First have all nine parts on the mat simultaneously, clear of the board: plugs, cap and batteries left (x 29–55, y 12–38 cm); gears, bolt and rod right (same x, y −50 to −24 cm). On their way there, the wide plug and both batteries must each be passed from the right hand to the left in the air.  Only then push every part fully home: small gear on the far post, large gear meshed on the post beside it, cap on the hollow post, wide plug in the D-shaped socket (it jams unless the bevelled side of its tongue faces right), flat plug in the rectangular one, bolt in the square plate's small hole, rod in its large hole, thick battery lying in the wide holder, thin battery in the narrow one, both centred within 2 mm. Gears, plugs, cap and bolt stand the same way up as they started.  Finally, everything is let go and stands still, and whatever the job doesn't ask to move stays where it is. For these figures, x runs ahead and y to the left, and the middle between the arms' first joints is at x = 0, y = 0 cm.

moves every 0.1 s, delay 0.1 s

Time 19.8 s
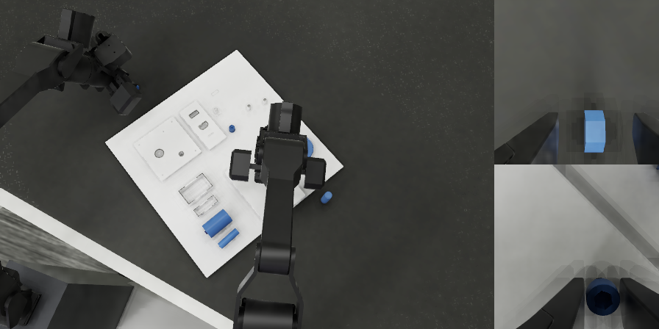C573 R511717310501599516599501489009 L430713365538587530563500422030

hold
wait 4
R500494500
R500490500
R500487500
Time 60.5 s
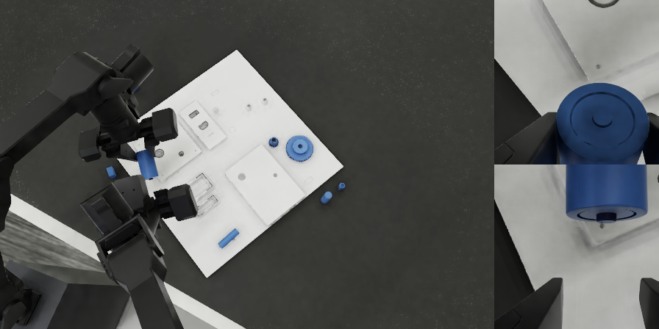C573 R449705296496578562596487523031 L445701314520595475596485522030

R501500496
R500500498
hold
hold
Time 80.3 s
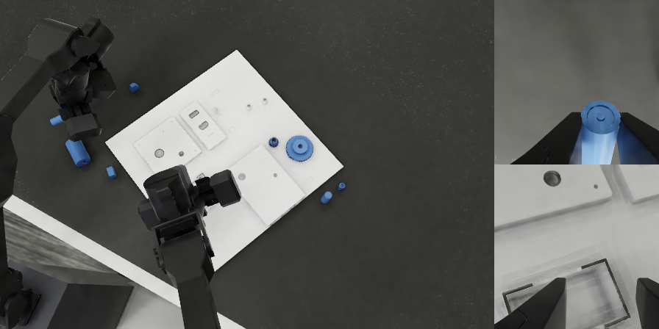C573 R469704302497576565593478530028 L398707341459591490541508409012

L493500500498504502500
L497500500
hold
hold
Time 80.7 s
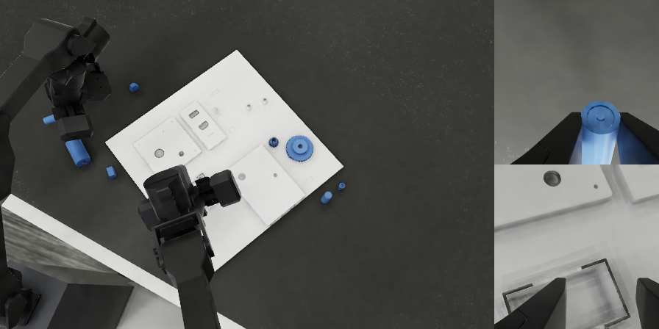C573 R469704302497576565593478530028 L395707341457590489536507407012

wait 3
R507501507498503501500
R527502524495509504500
R553504542493517508500
R575508549492522511500
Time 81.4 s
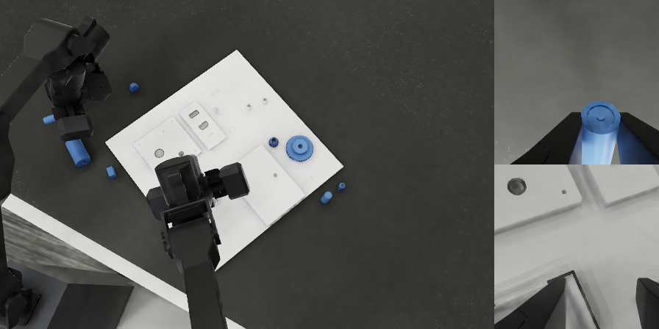C573 R477705308500579562596482522028 L395707341457590490536507407012

R586511545492523512500
R580512533494520511500
R555509519496514508500
R522504507499505504500
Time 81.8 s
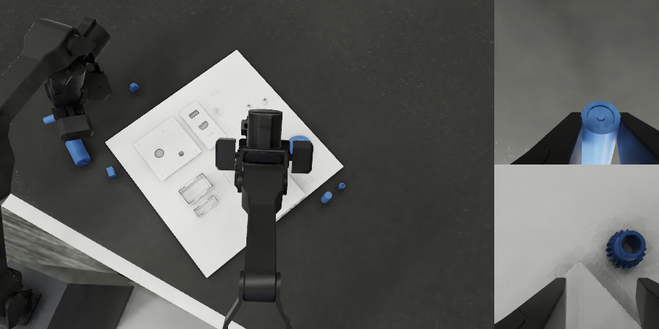C573 R510710325506585552600499491028 L395707341457590490536507407012

R503500502
hold
hold
hold
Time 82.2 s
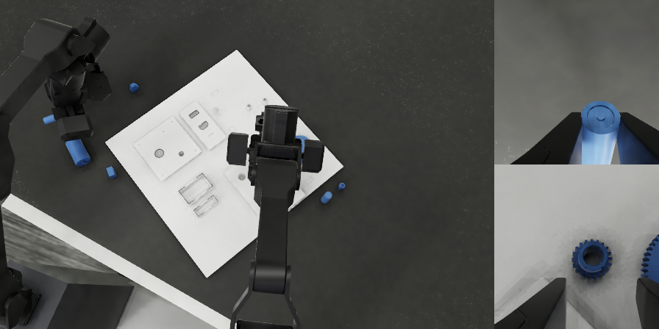C573 R511710325505585552600500490028 L395707341457590489536507407012

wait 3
R499505503 L500506500498500501500
R500508506 L499511500
R500511508 L500514500497500501500
R500511508 L500514500497500501500
R500512507 L501514501497500501500
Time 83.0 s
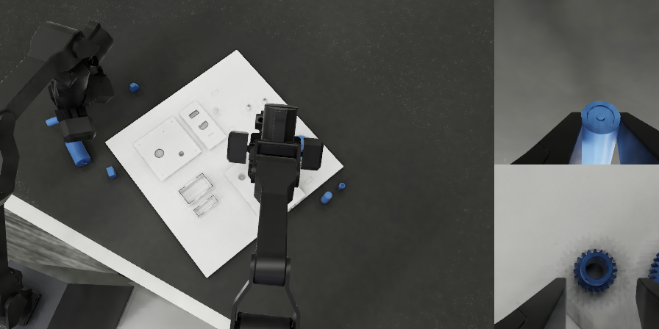C573 R511713327505585552600500491028 L395711341456589487536505407012

R500512507 L500514500497500501500
R501509506 L501514501497500501500
R501506504 L501515500
R500503501500500499479 L501514500498500501500
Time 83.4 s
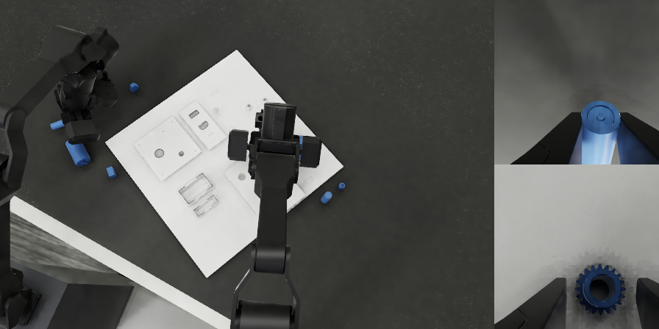C573 R511717330504585552600500491028 L395717341454587483536501407012

R499501501500500500479 L500514500497500501500
R500501500499500500493 L500510501
L500507500
R500495499 L500503501
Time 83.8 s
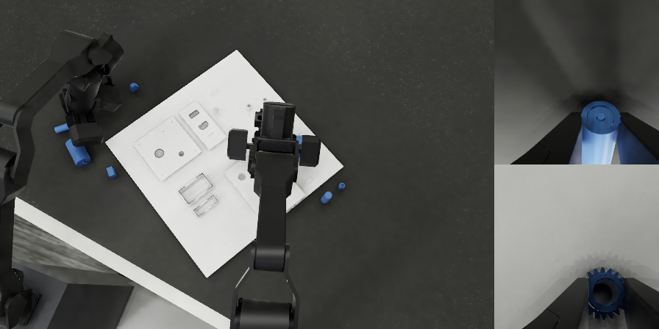C573 R510717330505585552600500491011 L395721341454587481536499407012

R500491499
R500487500500500500504 L500501500500500500516
R500488500 L500501499500500500516
R500493500 L500501500500500500509
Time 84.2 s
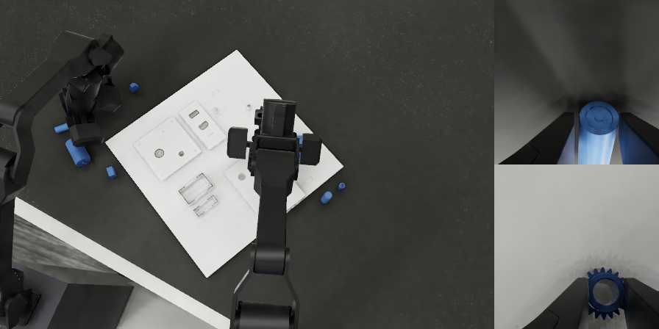C573 R510714330505585552600500491011 L395722341453586481536499407029

R500493500 L500499500
R500492500 L500498500
R500491500 L500498500
R500490500 L500493500
